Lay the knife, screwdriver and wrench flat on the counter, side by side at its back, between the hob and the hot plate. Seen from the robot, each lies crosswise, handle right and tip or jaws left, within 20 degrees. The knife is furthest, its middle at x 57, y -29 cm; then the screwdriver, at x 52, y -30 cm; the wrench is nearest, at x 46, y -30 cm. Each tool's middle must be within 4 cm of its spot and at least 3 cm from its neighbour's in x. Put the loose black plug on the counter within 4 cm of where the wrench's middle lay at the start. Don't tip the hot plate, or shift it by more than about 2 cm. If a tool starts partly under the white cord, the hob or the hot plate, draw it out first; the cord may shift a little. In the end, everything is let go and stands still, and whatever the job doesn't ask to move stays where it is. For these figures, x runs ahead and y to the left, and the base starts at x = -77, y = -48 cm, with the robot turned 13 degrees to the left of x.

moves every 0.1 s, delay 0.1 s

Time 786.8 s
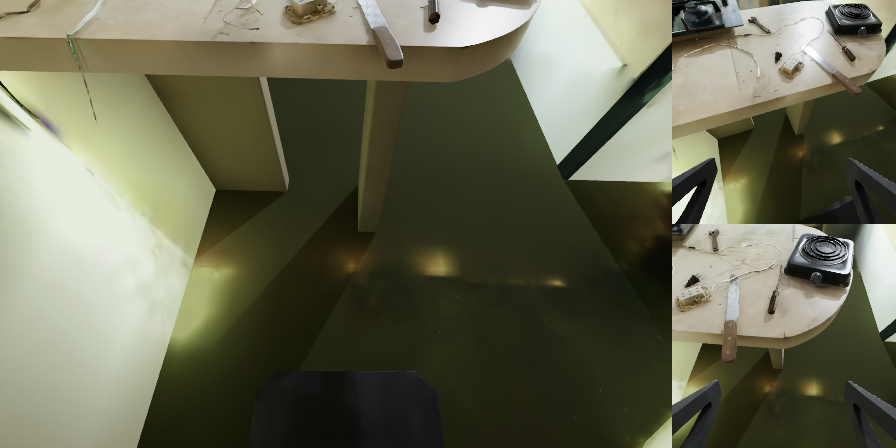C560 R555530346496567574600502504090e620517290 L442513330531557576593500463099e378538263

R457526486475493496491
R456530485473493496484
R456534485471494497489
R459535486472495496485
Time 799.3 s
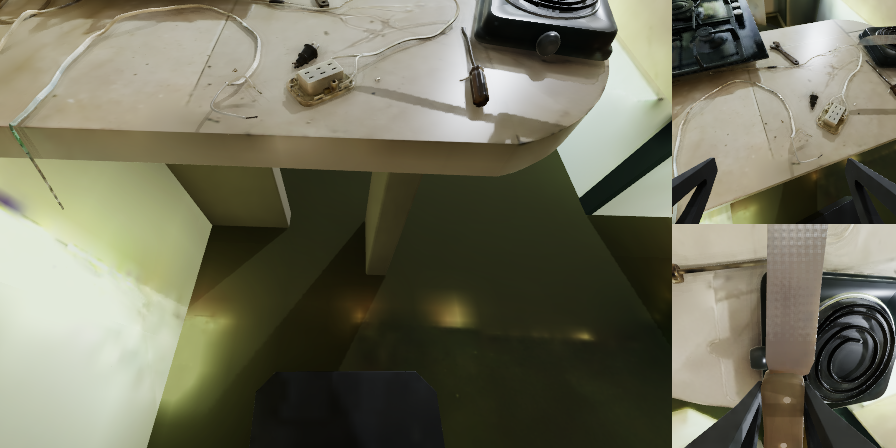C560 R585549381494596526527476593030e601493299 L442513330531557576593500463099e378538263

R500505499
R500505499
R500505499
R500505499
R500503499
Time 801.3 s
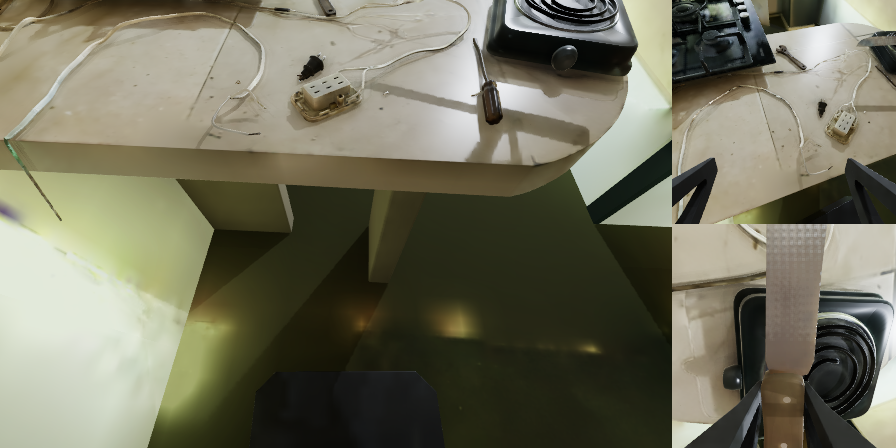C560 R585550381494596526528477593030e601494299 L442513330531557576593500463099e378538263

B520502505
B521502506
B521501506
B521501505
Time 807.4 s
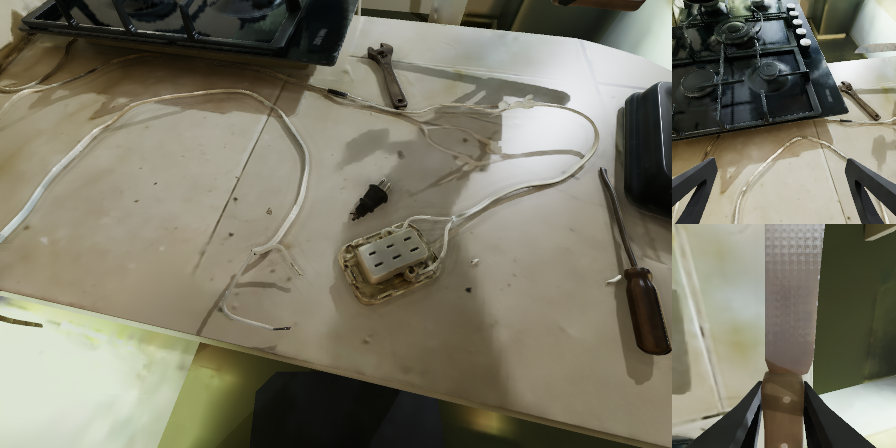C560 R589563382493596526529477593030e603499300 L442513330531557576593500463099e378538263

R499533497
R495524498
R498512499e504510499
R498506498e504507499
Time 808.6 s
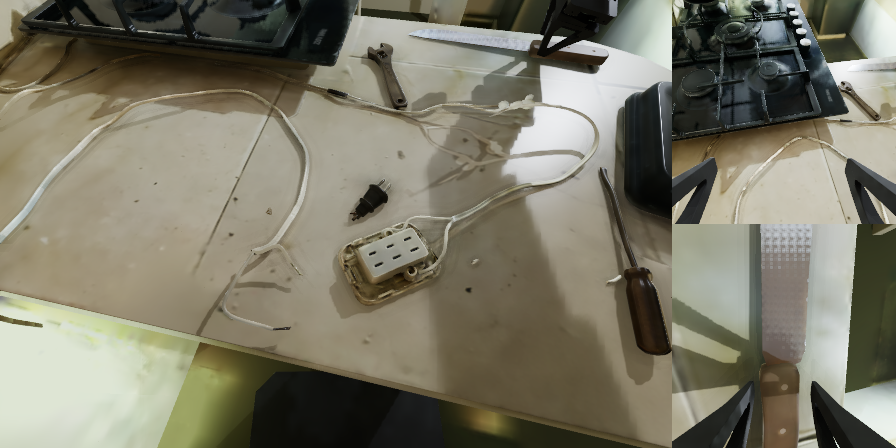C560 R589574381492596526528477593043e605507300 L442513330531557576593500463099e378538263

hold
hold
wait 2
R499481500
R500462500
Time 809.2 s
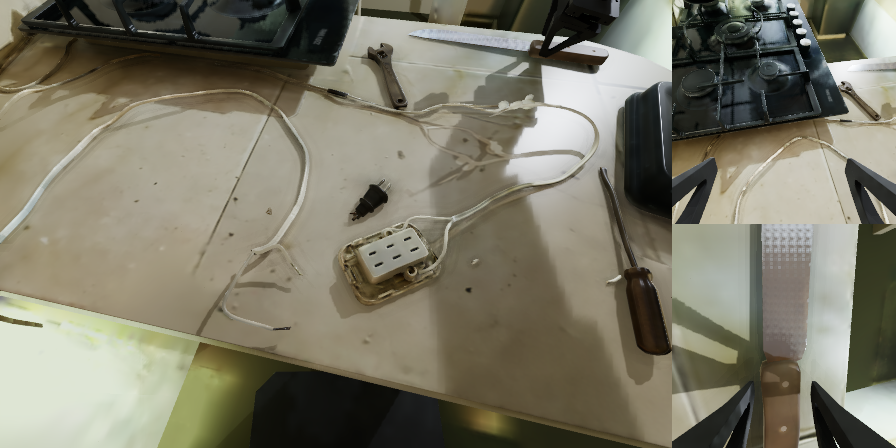C560 R589574380492597524528479594043e605505299 L442513330531557576593500463099e378538263

R500448498501498500500
R502436497502497499500
R501455474500489497500
R499475453498481495500
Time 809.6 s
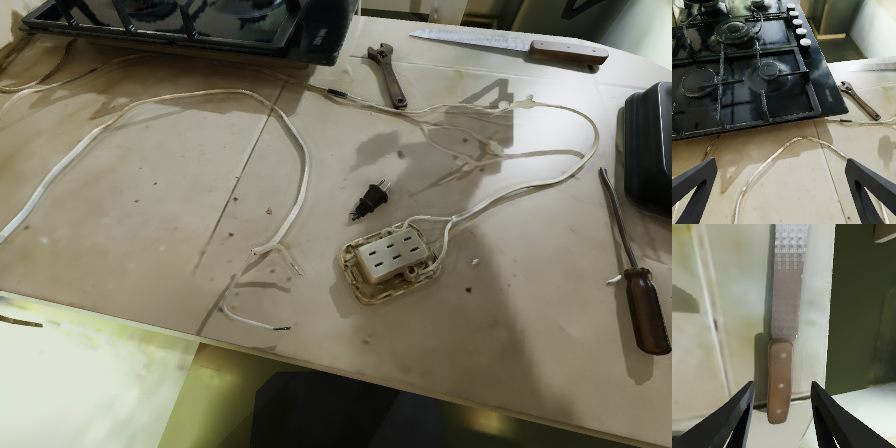C560 R588554376491597524521478595043e609498295 L442513330531557576593500463099e378538263

R494493435496474494500
R489497434496473494500
R485497434497472493500
R486497435498472493500
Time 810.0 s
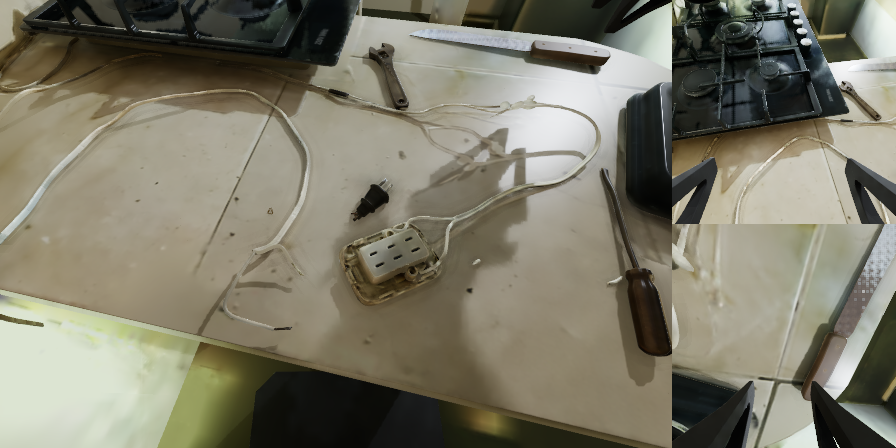C560 R586552351492598515485484598043e622494282 L442513330531557576593500463099e378538263

R488498434499472493500
R488497435499473493500
R488496434500473493500
R487496435501473493500
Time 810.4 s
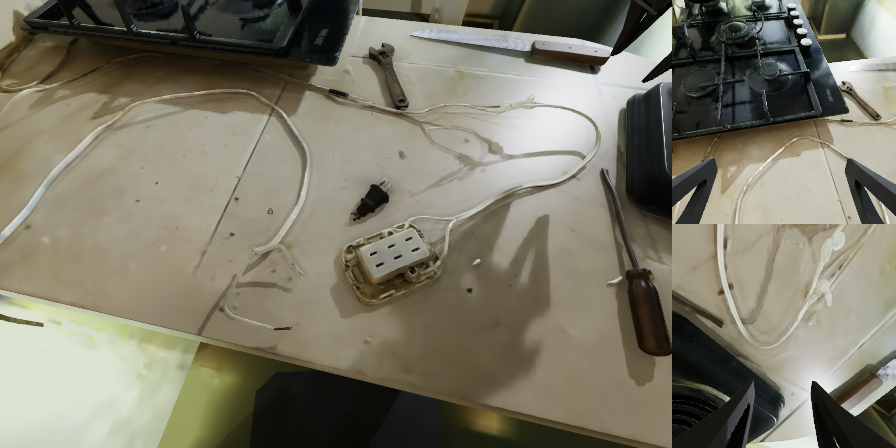C560 R584552328496599512453488588043e630494272 L442513330531557576593500463099e378538263

R489499433500473494500
R489499432499473495500
R490498434497474497505
R491497436496474498505
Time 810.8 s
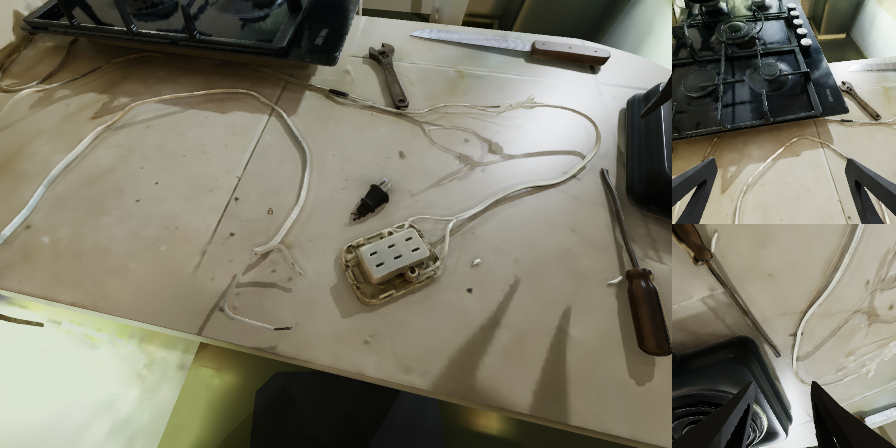C560 R579553300498600509422493562045e636490259 L442513330531557576593500463099e378538263

R491496438496476498500
R494501441496477497500
R496510451496480497500
R496516458497483497500
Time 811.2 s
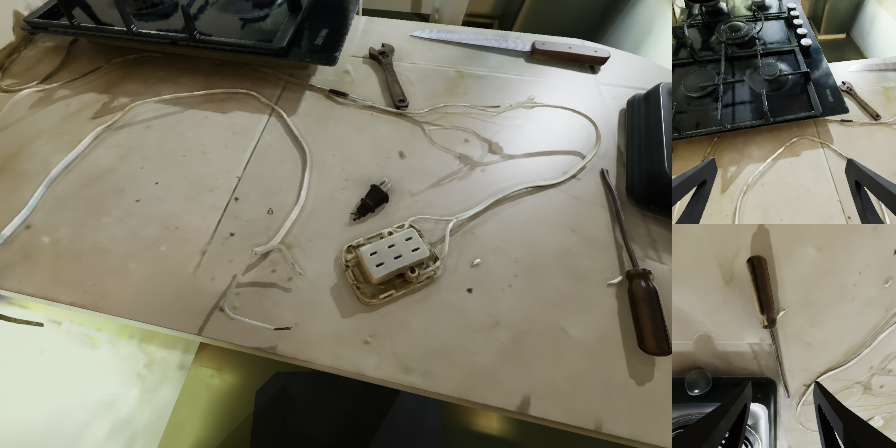C560 R577552280498600503408497539047e637484251 L442513330531557576593500463099e378538263

R498526474498490499500
R500534486498495499500
R500535492497499500500e498505514
R501534492496500499500e497505516
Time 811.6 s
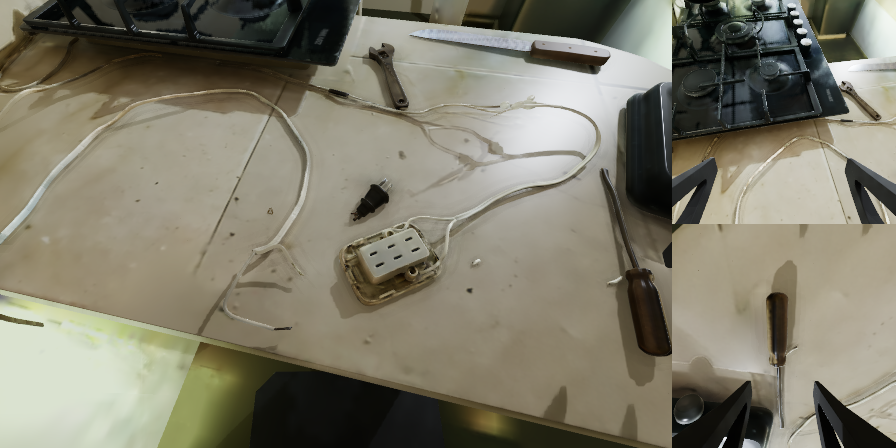C560 R576564273499600504404497527047e638488252 L442513330531557576593500463099e378538263

R503519491496500498500
R500507493496499500500
hold
hold
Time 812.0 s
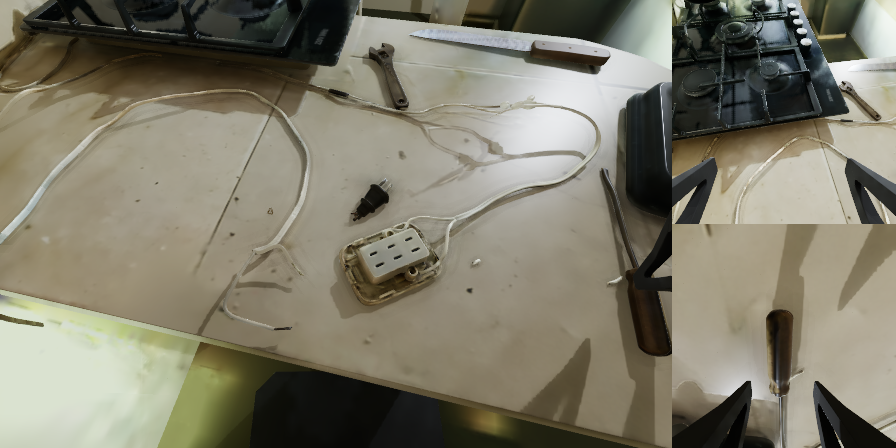C560 R576568271499600501404499527047e637489255 L442513330531557576593500463099e378538263

hold
hold
R502509496
R504517494499499498500
R502520492
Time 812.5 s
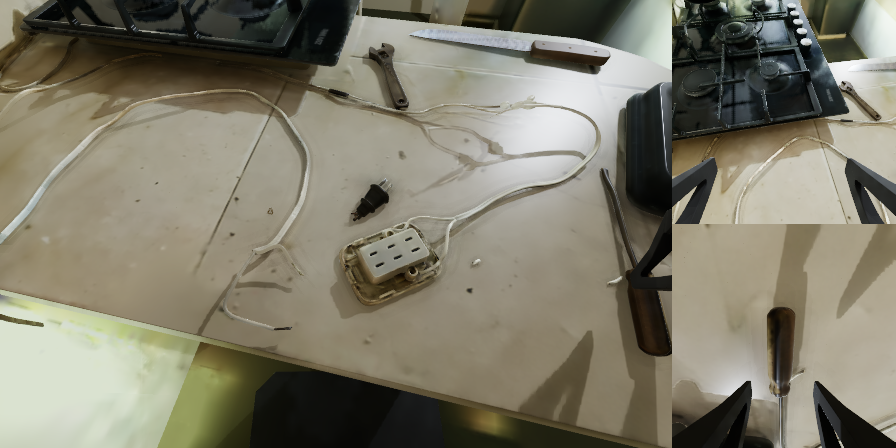C560 R577571271501600502403500526047e637491256 L442513330531557576593500463099e378538263

R501518494
R501512497
R501507497e502509502
R501503499500500500460e502506500
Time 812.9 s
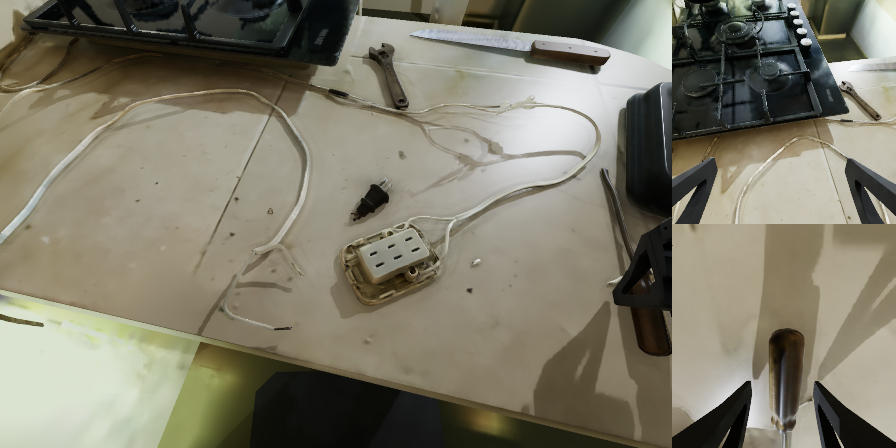C560 R577577270501600500404501526047e637493259 L442513330531557576593500463099e378538263

R499500500500500501460
R501499502501501500467
R501499501500501500482
R501499500500501500482
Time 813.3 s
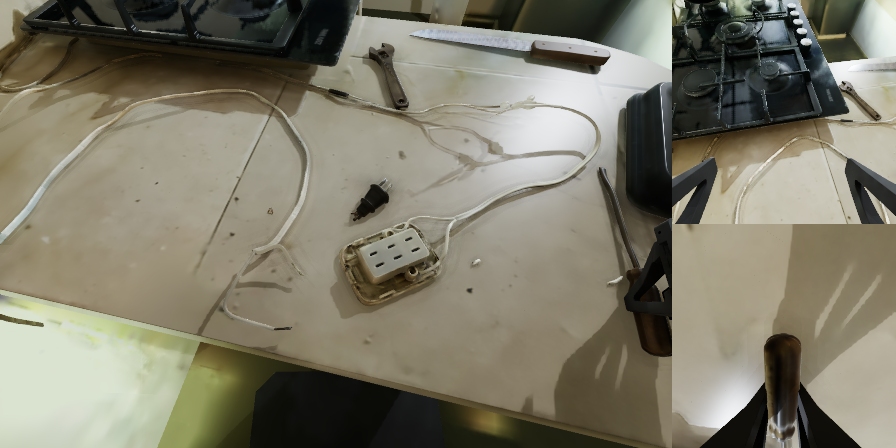C560 R577577269501600500403501526020e637495260 L442513330531557576593500463099e378538263

R501499501501501500482
hold
hold
hold
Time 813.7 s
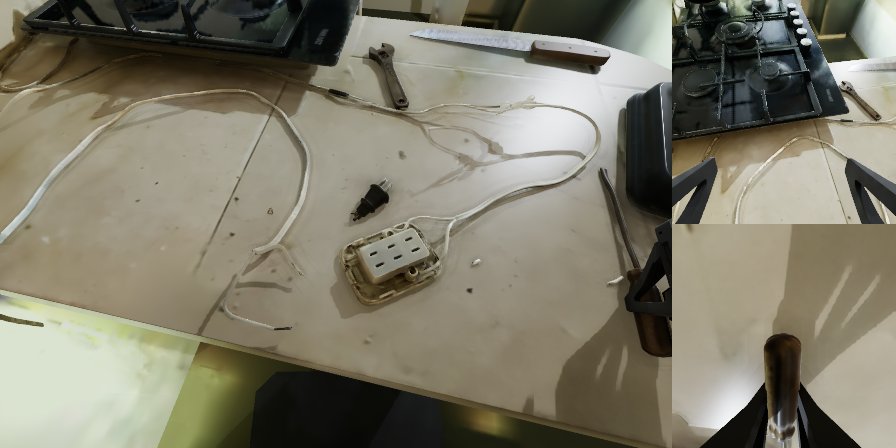C560 R577577269501600500403501526020e638494258 L442513330531557576593500463099e378538263

hold
R500485500
R500471500
R499461508504500500490
R498459510504500501490
R499459514504498501490
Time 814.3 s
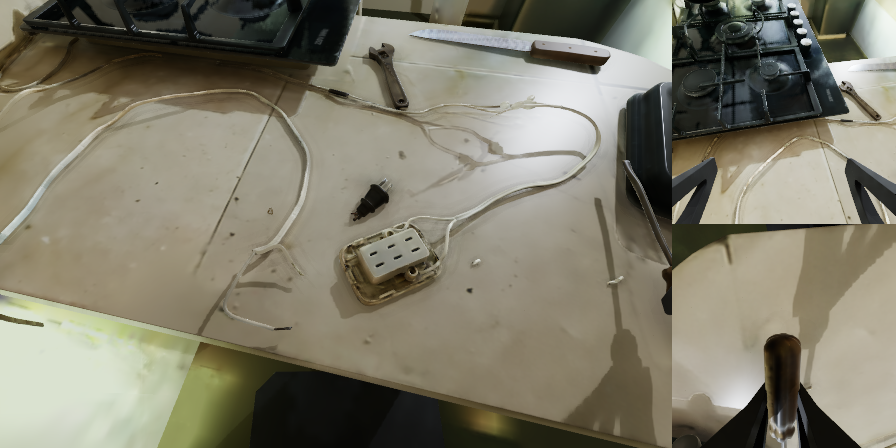C560 R578566266502600496403503526020e638489253 L442513330531557576593500463099e378538263

R498458518505498501490
R499469534506492502490e498487490
R503479543505485500490
R503491536498479499490
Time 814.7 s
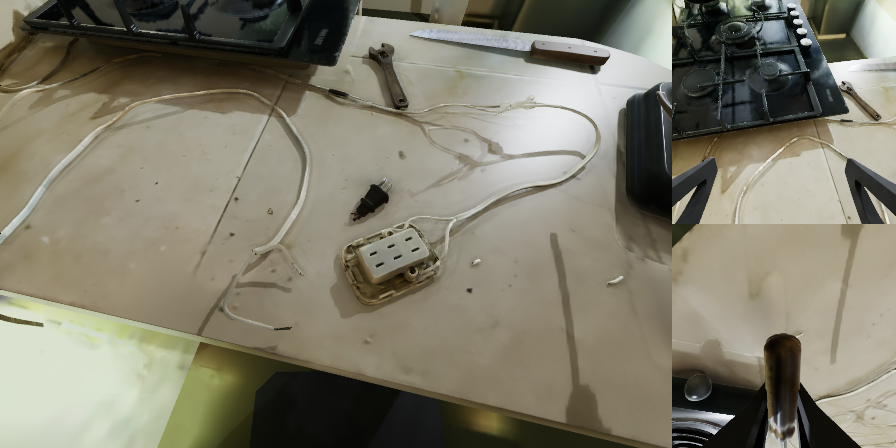C560 R577554279498600501402498518020e638485248 L442513330531557576593500463099e378538263

R509497538498477497490e492484504
R513499546497482497490e494494511
R510497555500483500490
R512500558499484500490
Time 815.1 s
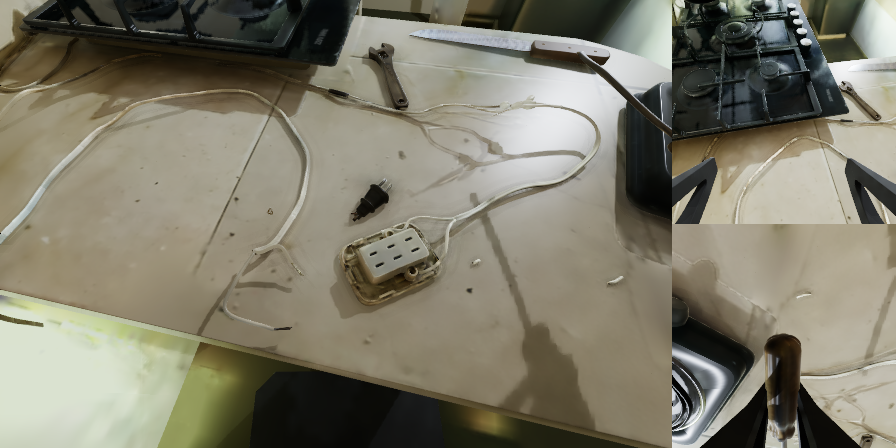C560 R579553295499600501402499480020e636482251 L442513330531557576593500463099e378538263

R513498563500482498490
R513497568500480498490e492511533
R514497571501480499490e491516537
R511497575501479502490
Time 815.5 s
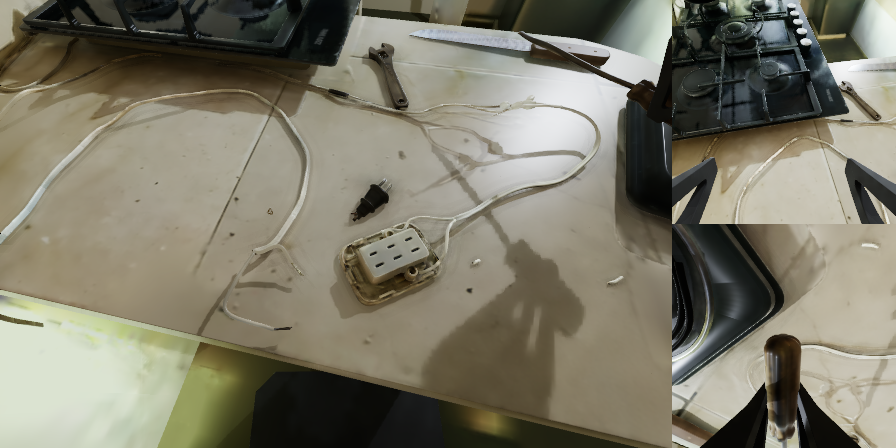C560 R582554317500600498415499447020e631483261 L442513330531557576593500463099e378538263

R513494578502477499490
R513491582503478500490
R514496580502478500490e464509553
R516498580502479499490
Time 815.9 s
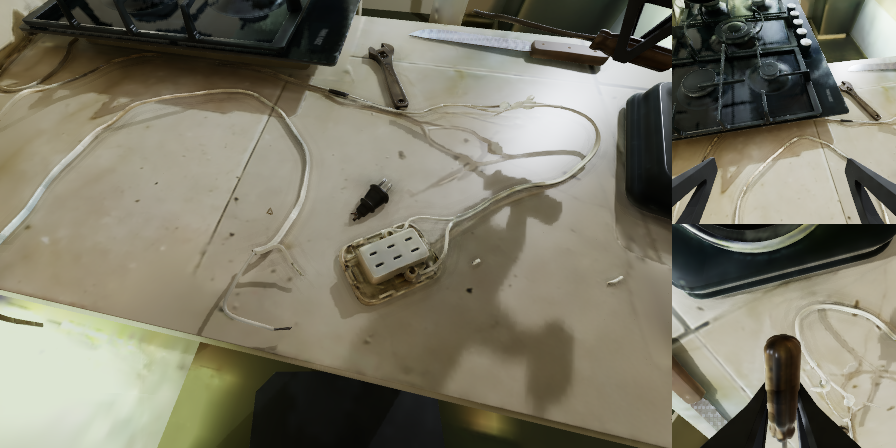C560 R586554343500600498444498417020e622487278 L442513330531557576593500463099e378538263

R513499580503478500490
R510518562503486500490
R508538545502492500490
R506547522
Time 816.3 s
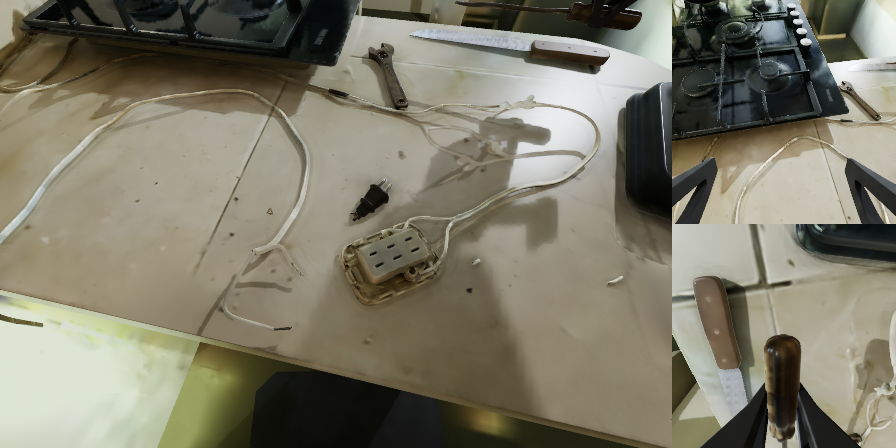C560 R589561365501600500466501406020e609494294 L442513330531557576593500463099e378538263

R501541507
R497526504
R496519504
R496511504
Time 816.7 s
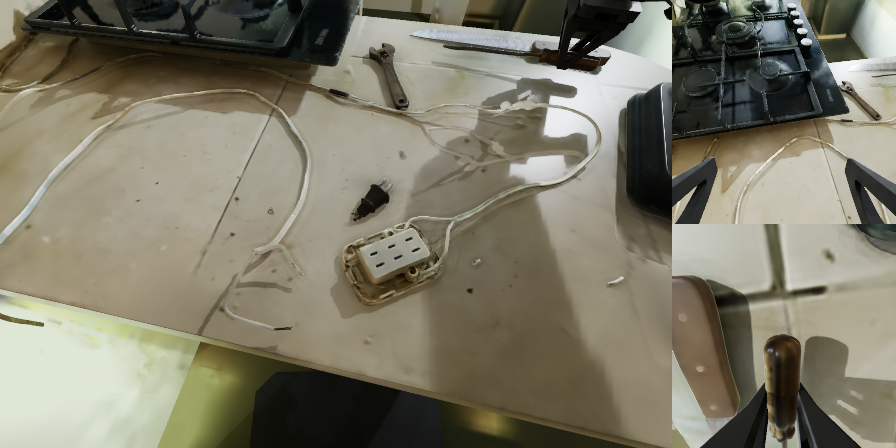C560 R590575365501600500466500406020e606502299 L442513330531557576593500463099e378538263

R497506503
R496500504501500501514
R496499504501500500513
R497499504501500500511
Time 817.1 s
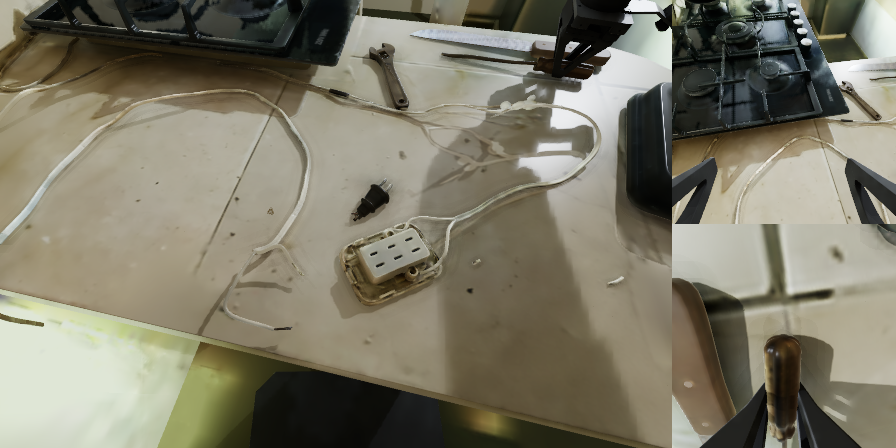C560 R590576365501600500466500406029e606504299 L442513330531557576593500463099e378538263

R497499503
R496499503
R496499503
R497500502
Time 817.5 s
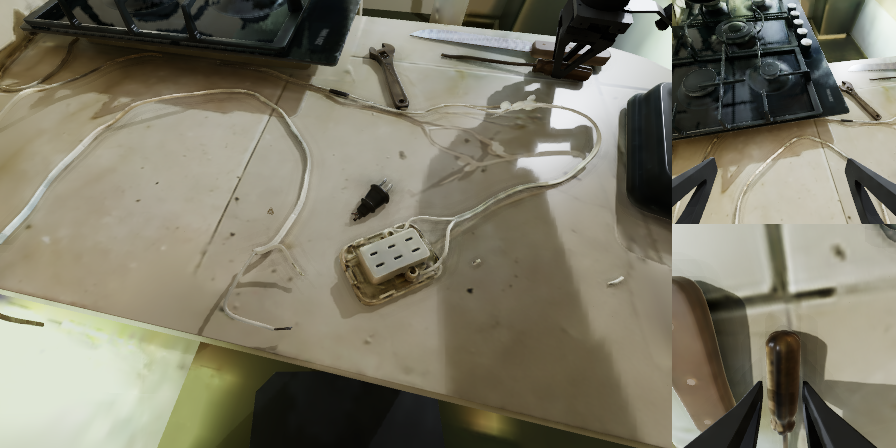C560 R590576366500600500465500406030e606504299 L442513330531557576593500463099e378538263

R497500502
R498500501
R498499501
hold
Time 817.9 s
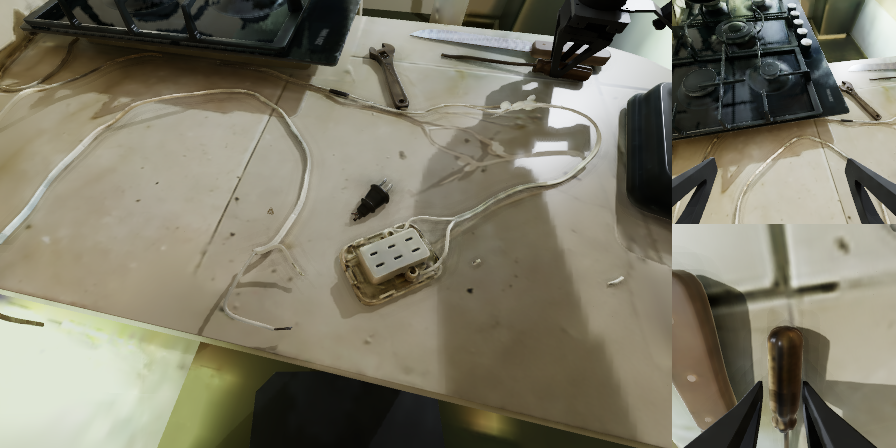C560 R590576366500600500466500406030e605504299 L442513330531557576593500463099e378538263

hold
R500481500
R499463500
R498448502501501500500
R496436504503502500500
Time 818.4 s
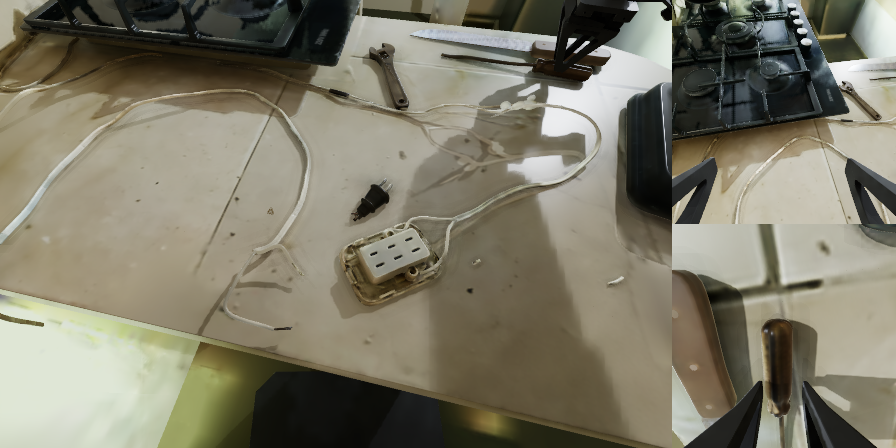C560 R589567365499600498464497407030e605500298 L442513330531557576593500463099e378538263

R475451503503512499500
R453468501501521499500
R431486492498518499506e482473501
R425495492499519499506e474478506
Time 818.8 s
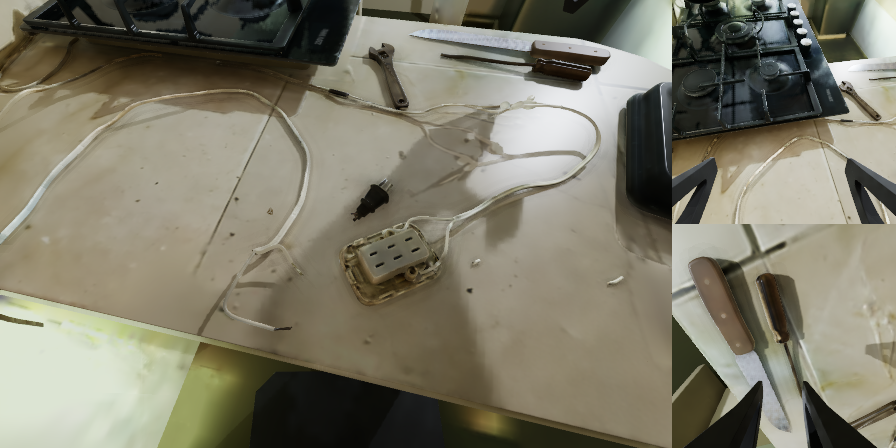C560 R579553368499600501440500420031e603491297 L442513330531557576593500463099e378538263

R427497491499521498507
R429498491499522499500
R431497492499522499505
R430495493500522499500
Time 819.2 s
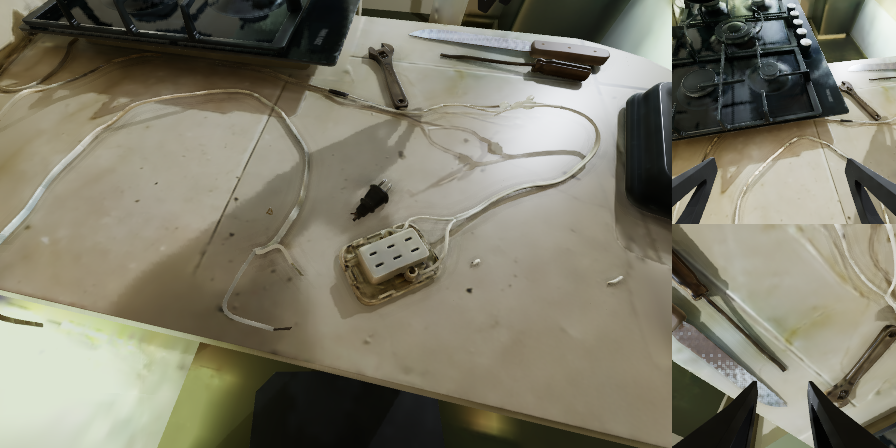C560 R548554367499600499411499455040e587485301 L442513330531557576593500463099e378538263

R431496495500522499505
R432497496501522499500
R453516498501514499500
R474532501501507500500
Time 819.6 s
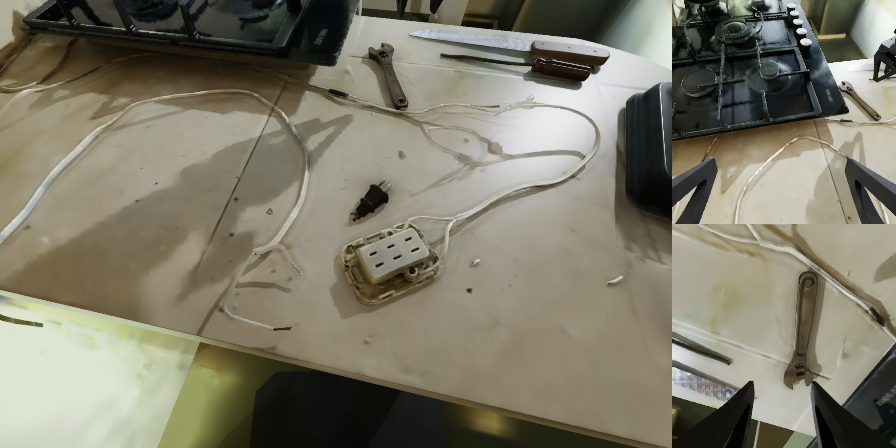C560 R522554365501600502402502482044e570485306 L442513330531557576593500463099e378538263

R497543499498506501500
R503541498498503500500
R505519499
R504504500
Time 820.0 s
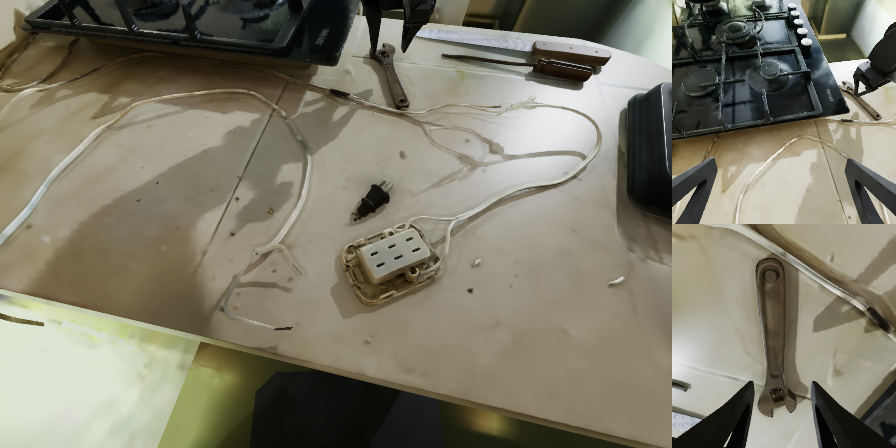C560 R520568365500600501401500487044e565492309 L442513330531557576593500463099e378538263

R504497501
R504497501
R504497501
R504497501
R504498501
R503499500
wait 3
R504507501499499501500
R508515503
R509519504
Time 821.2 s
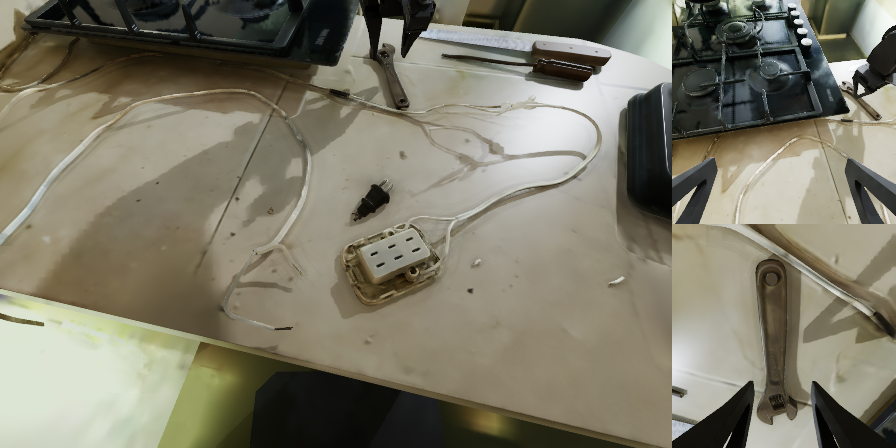C560 R521570365500600500401500486044e566493310 L442513330531557576593500463099e378538263

R507523502
R503515501
R503507501e505510502
R502502503501500500460e505507501
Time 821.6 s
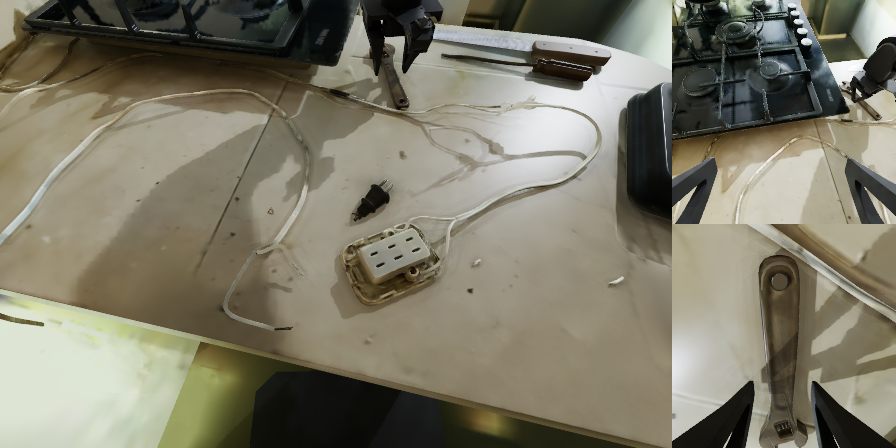C560 R523576366502600501401502486044e567497311 L442513330531557576593500463099e378538263

R499503499499501503460
R500501500499501501471
R500500500500501501480
R500500501500500501480
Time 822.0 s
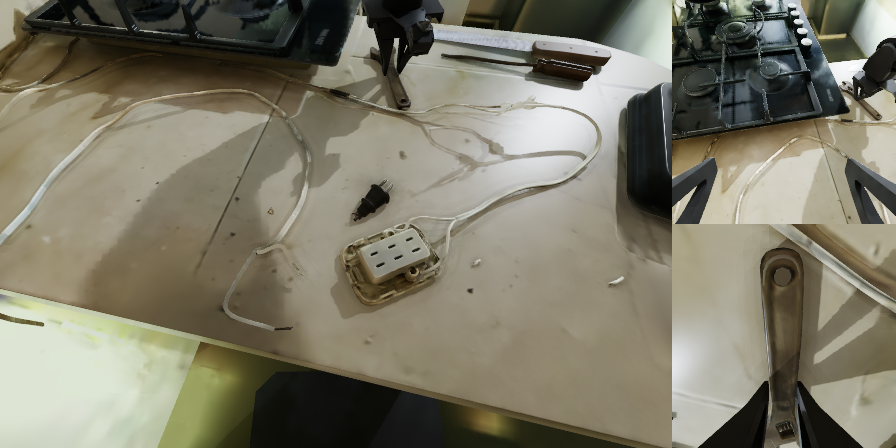C560 R523577366501600500401501486021e567498311 L442513330531557576593500463099e378538263

R499500500500500501480
hold
hold
hold
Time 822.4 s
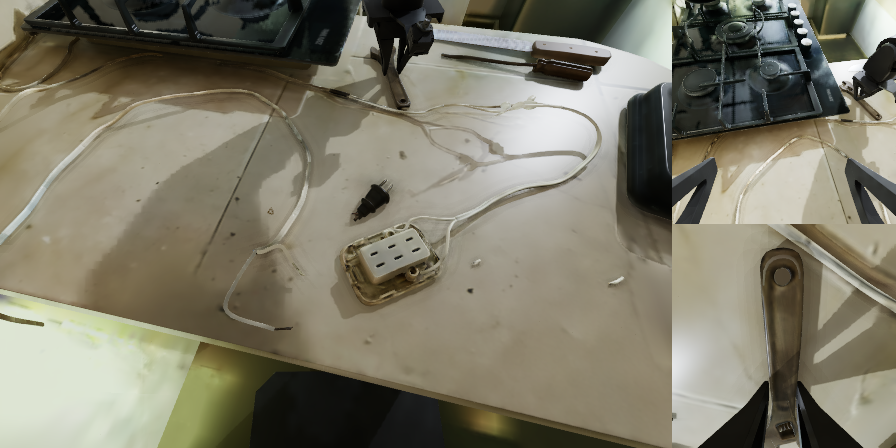C560 R523577366500600500401500487021e568498311 L442513330531557576593500463099e378538263

hold
R500485500
R500470500
R500453501
R500439505
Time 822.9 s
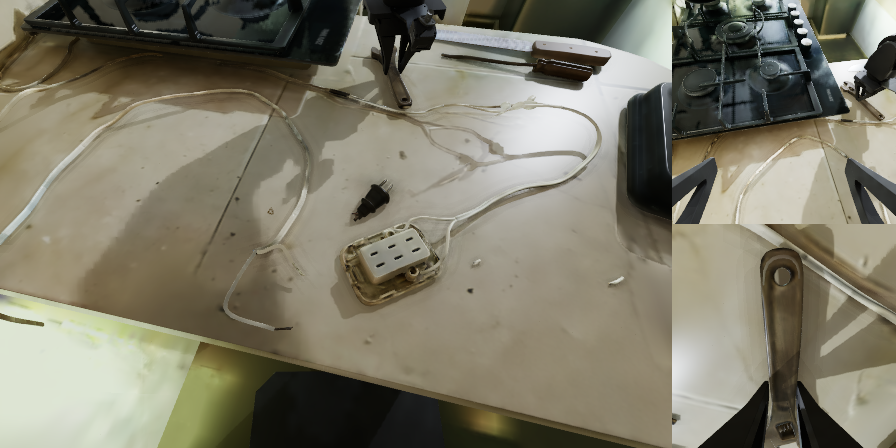C560 R523572365500600497401500487021e569495310 L442513330531557576593500463099e378538263

R512440503503490500490
R525450500502481501490
R544472497502476500490
R550487496502472500490
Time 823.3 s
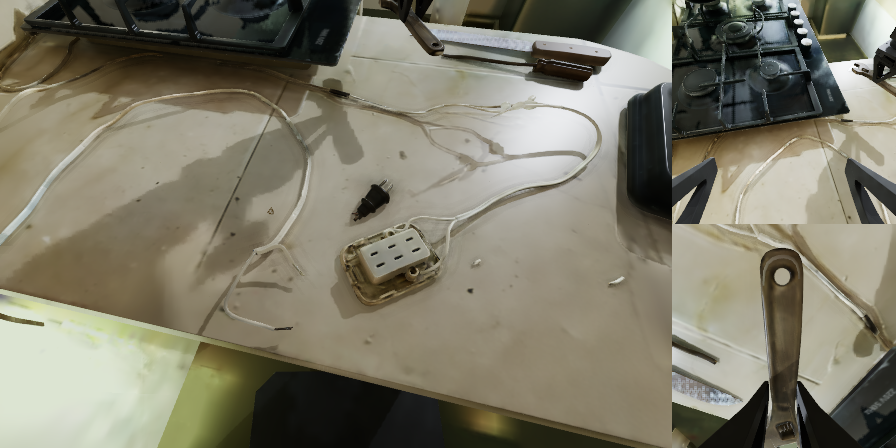C560 R531554365498600499407498463021e577486305 L442513330531557576593500463099e378538263

R549496491500470499490
R547496492501470499490e535496485
R546495493501471499490e531497485
R549493495502471499490
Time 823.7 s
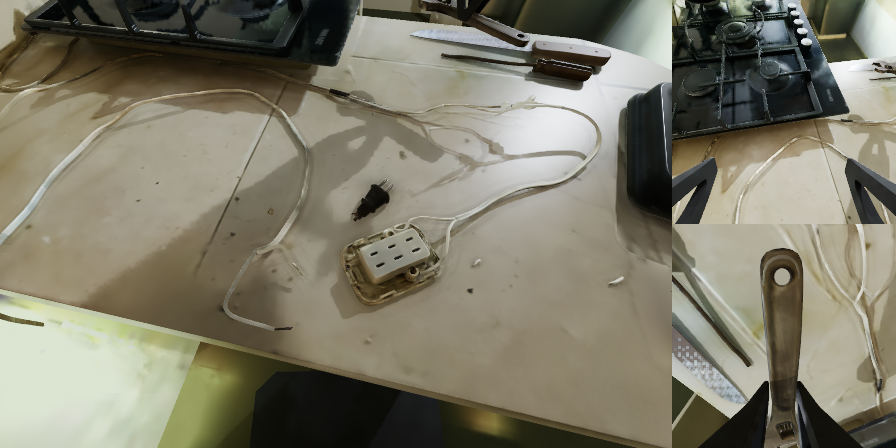C560 R550555361500600497435498424021e593486300 L442513330531557576593500463099e378538263

R548495498502472500490
R550500500502474501490
R532519502502485501490
R517540503501496500490
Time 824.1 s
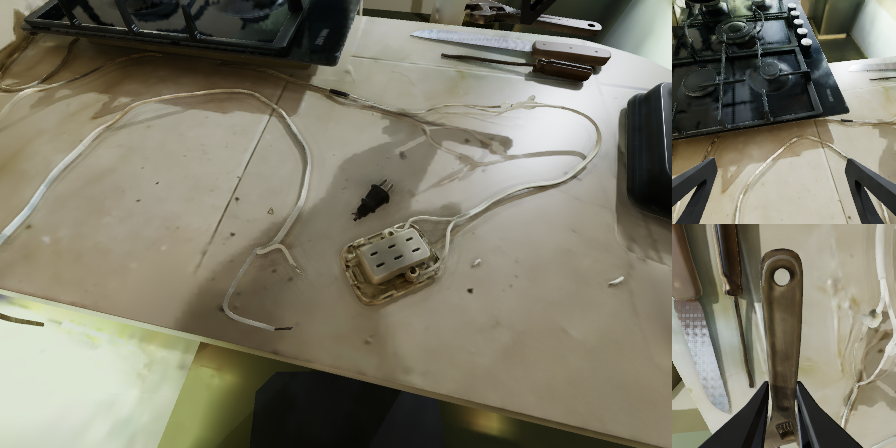C560 R566555360500600500468500405021e601489297 L442513330531557576593500463099e378538263

R502546498
R499539499
R498525501
R497516501
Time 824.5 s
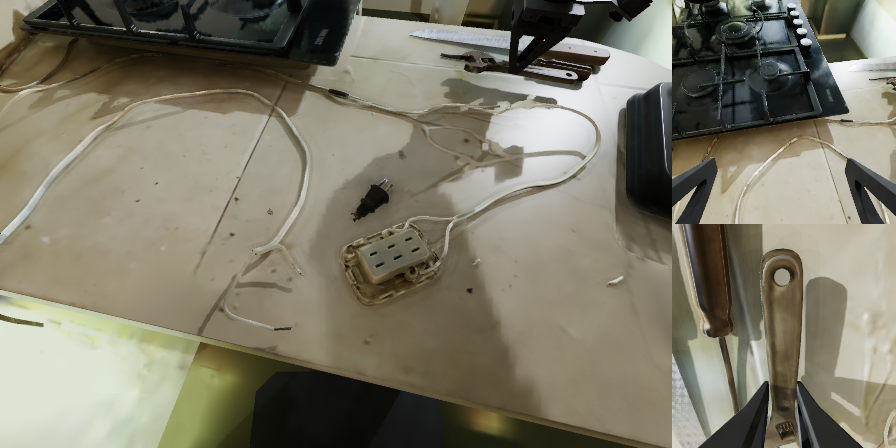C560 R569574360500600499471499404021e603498299 L442513330531557576593500463099e378538263

R497508502
R497502502
R497498503501500500517
R497498503500500500517
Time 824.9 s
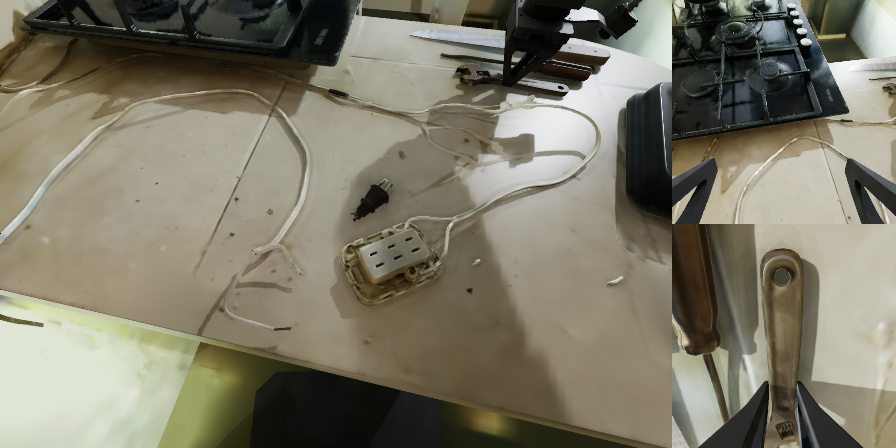C560 R569577360500600500470500404021e603500300 L442513330531557576593500463099e378538263

R498498502500500500515
R498498502e501503500
R498499501
R497500501
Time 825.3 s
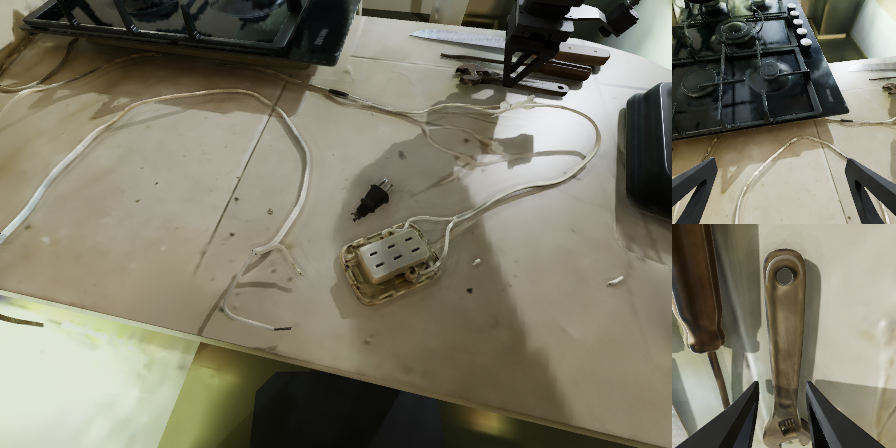C560 R568576360499600500470499405036e603500300 L442513330531557576593500463099e378538263

hold
R502499501
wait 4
R500481500
R499462500
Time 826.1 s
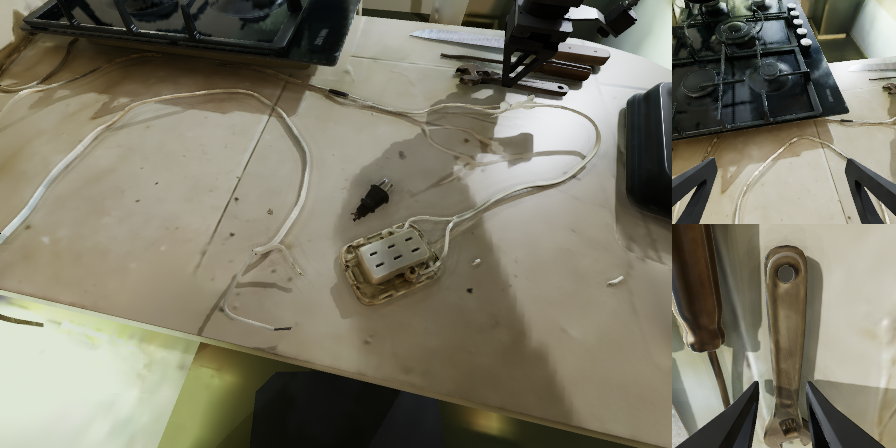C560 R569576360500600499469499405036e603500299 L442513330531557576593500463099e378538263

R496445500502501501500
R494433501504503501500
R482449486503514501500
R472468471501525500500e507464479
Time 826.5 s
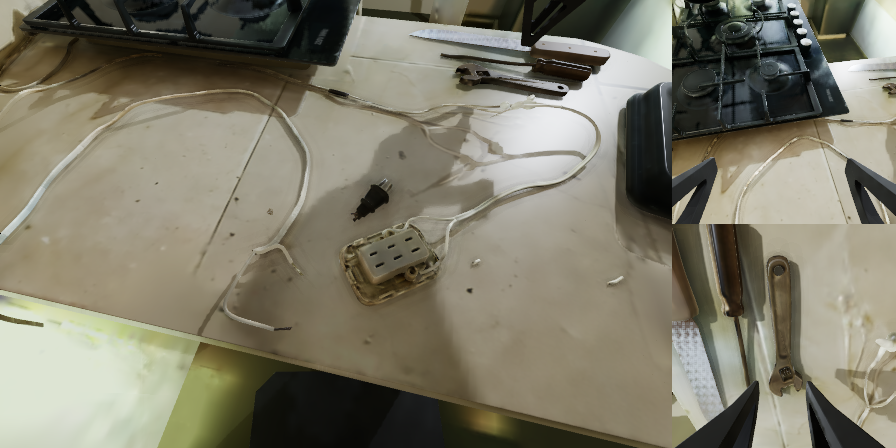C560 R567556361499600501454501411036e604490296 L442513330531557576593500463099e378538263

R463486455498524500500e505469481
R461495454499523498500
R461500452498523499505
R463500452498524499505
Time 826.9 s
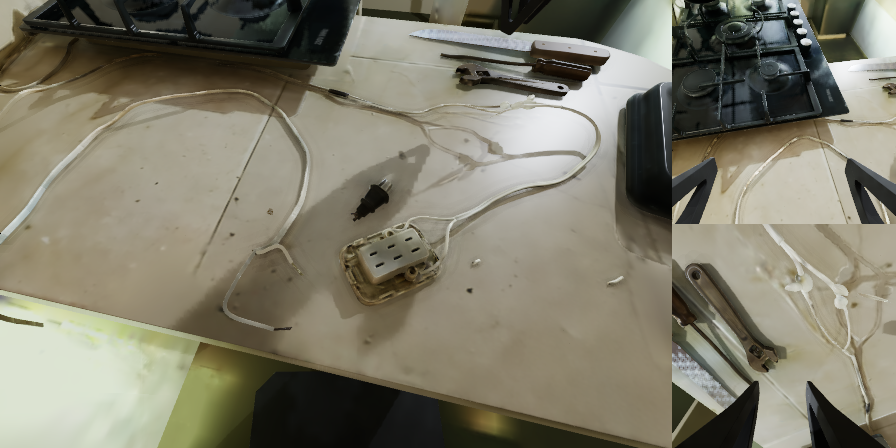C560 R554553347498600500419499441038e604481291 L442513330531557576593500463099e378538263

R461497455499524499505
R457496455499523498500
R456494457500523498500
R458493458501524499500
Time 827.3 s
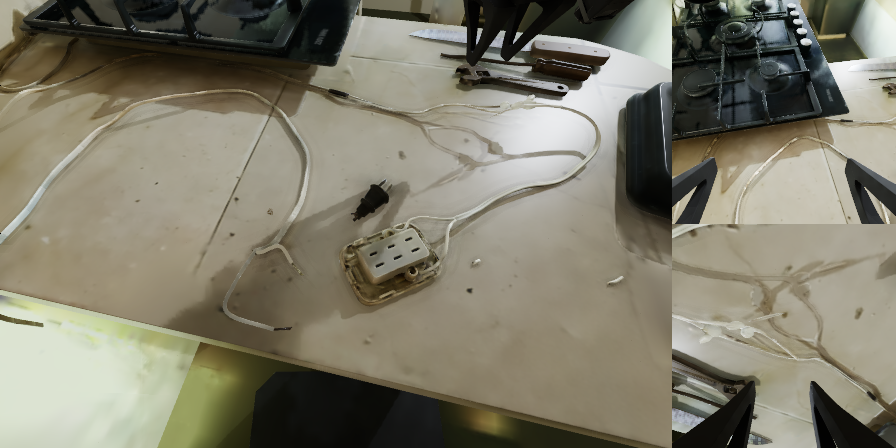C560 R543553333499600499402499479042e600478292 L442513330531557576593500463099e378538263

R458495459500524500500
R458500459499524501500
R456503459498524502505
R462492470502532498505e433419472
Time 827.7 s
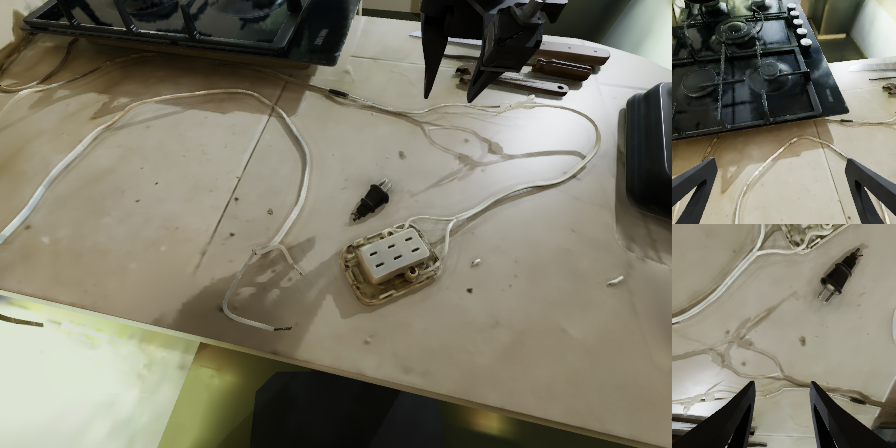C560 R527555314497600495401498516044e587476296 L442513330531557576593500463099e378538263

R463488472504542496500e419405459
R469491474507546490500e417418457
R486518483506533490500e444466483
R500541483502513492500
